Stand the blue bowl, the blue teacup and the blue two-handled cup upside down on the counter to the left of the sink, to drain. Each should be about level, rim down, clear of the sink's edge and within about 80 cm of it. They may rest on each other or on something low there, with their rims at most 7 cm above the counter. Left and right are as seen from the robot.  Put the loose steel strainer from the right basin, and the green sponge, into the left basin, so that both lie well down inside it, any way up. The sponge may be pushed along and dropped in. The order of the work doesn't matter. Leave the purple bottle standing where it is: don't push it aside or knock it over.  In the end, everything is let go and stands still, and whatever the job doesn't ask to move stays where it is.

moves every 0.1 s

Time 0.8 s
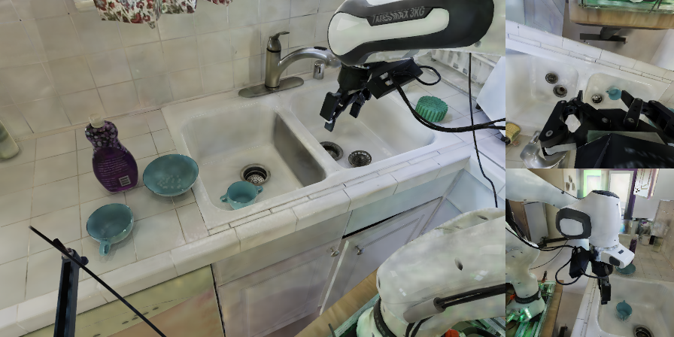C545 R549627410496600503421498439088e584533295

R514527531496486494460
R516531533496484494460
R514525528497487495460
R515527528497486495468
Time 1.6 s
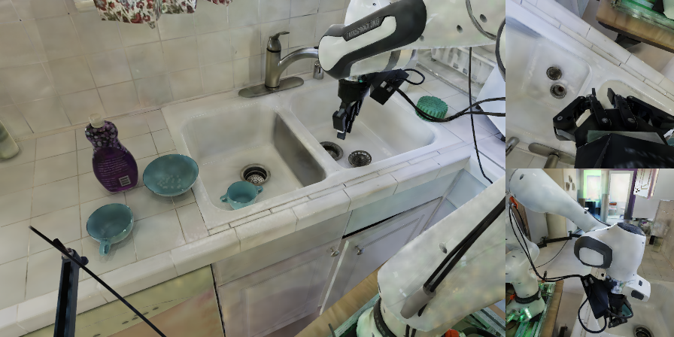C545 R558644423504600496438499421033e575531317

R516529529499485497500
R518532531499483497500
R515526526499487497500
R514528527499486498500
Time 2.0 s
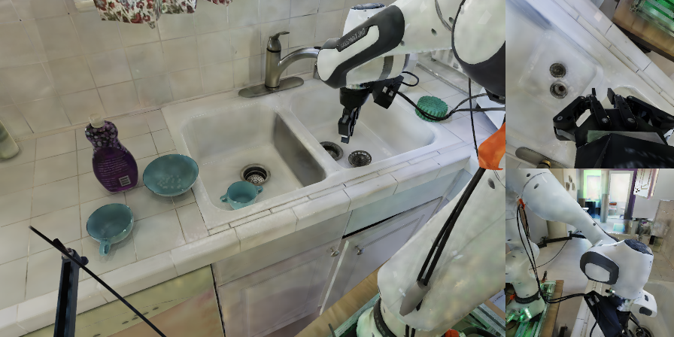C545 R563653430508600496450500413033e571532327

R514529529500485499500
R516533531500483500500
R514527526500487500500
R515529527500487500500
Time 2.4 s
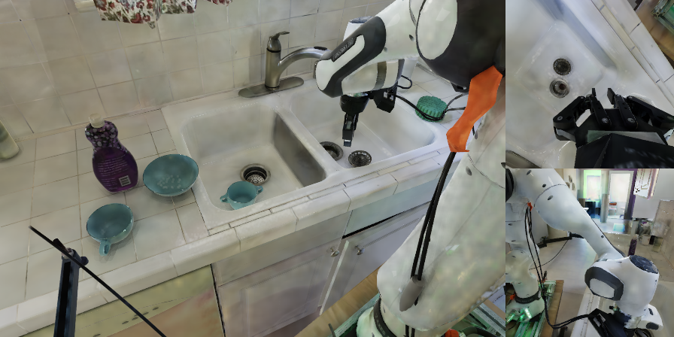C545 R568663437510599497464501407033e566535337

R516530529500486501500
R518533531500484501500
R516527526500487501500
R516528528500486502500
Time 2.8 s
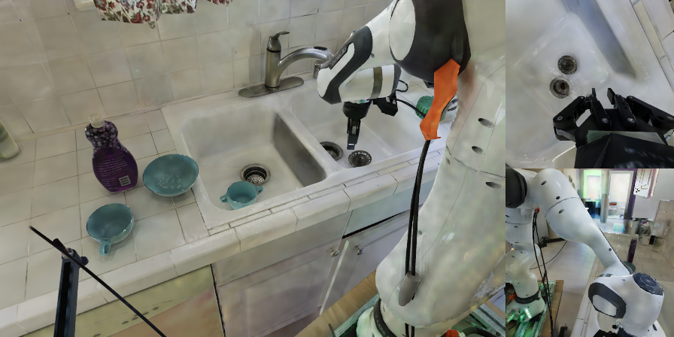C545 R573672443510599498477501403033e563539347

R515530530500485503500
R516533533500483503500
R513527528500487503500
R513529529500487503500
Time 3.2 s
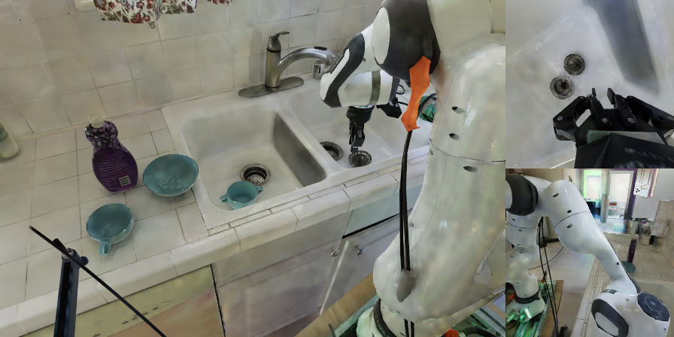C545 R578679449509600499490500400033e561544355

R513530532500485504500
R514531534501484505500
R512526530501487504500
R511524528500489504500
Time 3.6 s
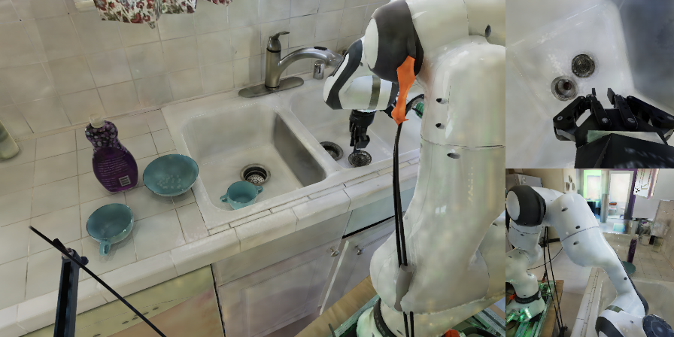C545 R583688456506600500505500400033e563551364

R508520526500490504500
R506517525500491504500
R505514522500493504500
R504512519500494504500
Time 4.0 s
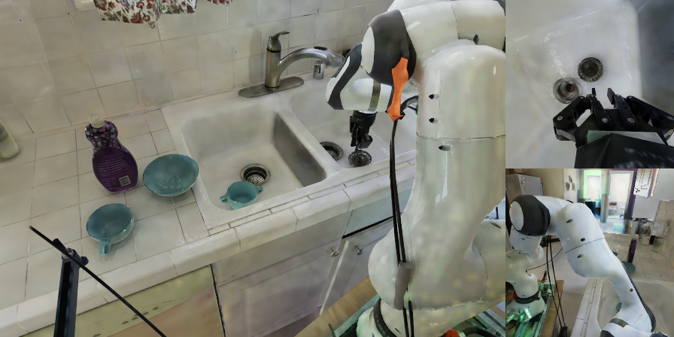C545 R586693462504600500513500401033e565556369

R502510515500495504500
R501508513499496504500
R500507511499496503500
R500507510499496503500
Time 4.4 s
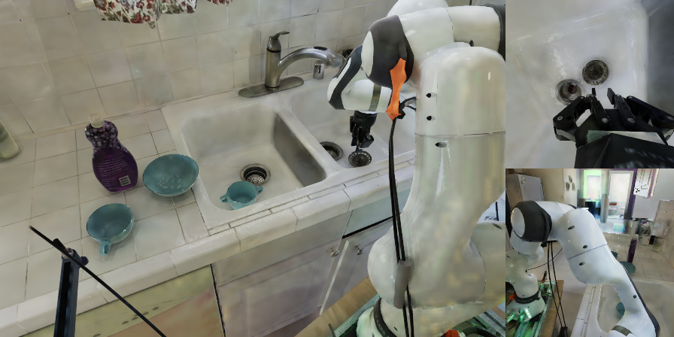C545 R587695465504600501516501401033e566559372

R500507509499496504500
R499506507499497504500
R499504505498498504500
R498502503498499503500
